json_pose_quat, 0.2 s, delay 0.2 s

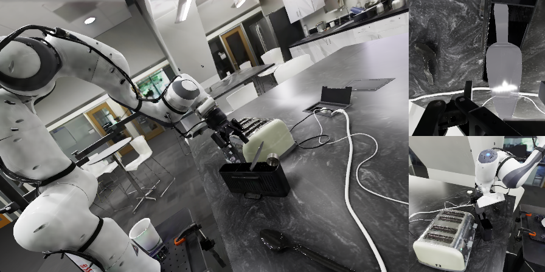R 504 101 201, 14 -43 -89, 80 57 -15, 80. Camera 326 -534 512, 12 95 -30, 84 -26 -48
{"arm": {"position": [0.504, 0.101, 0.201], "rotation": [0.162, 0.430, 0.872, -0.168], "gripper": 0.080}}

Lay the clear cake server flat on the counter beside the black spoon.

{"arm": {"position": [0.511, 0.111, 0.200], "rotation": [0.151, 0.422, 0.879, -0.166]}}
